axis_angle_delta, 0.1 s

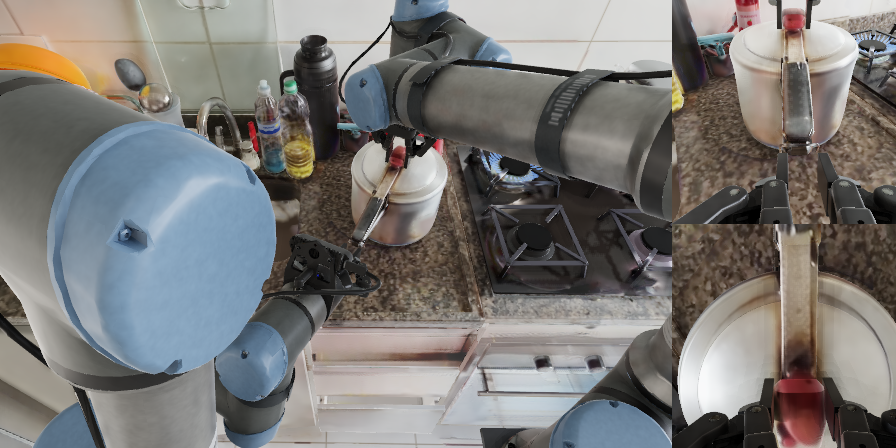R 530 -104 198, 5 0 -100, 42 91 2, 34. L 320 -7 166, 82 -38 -43, -42 -91 0, 21. Camera -108 1 761, 64 2 -77, 2 -100 -1

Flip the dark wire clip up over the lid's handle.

right position: 0.0 0.0 0.0; rotation: -0.37 -0.93 0.01 0.1; gripper: 0.0
left position: -0.5 0.2 -0.1; rotation: -0.37 -0.48 0.80 0.2; gripper: 2.1
